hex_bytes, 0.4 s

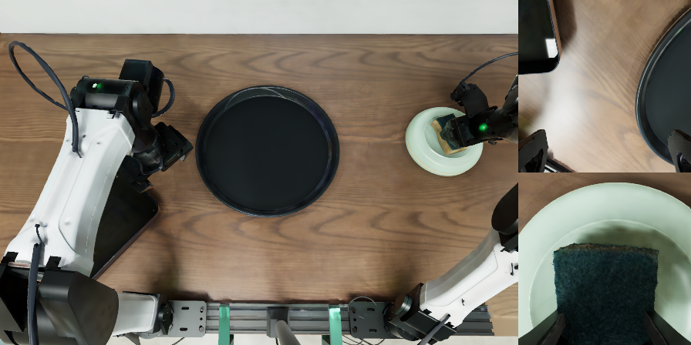R 463 723 354, -11 94 31, 94 0 33, 41. L -188 609 218, 1 100 -2, 71 1 71, 76. Camera 787, 0 94 33, 100 0 0

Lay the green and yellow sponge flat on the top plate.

801807803800800800A32800800800800800800340
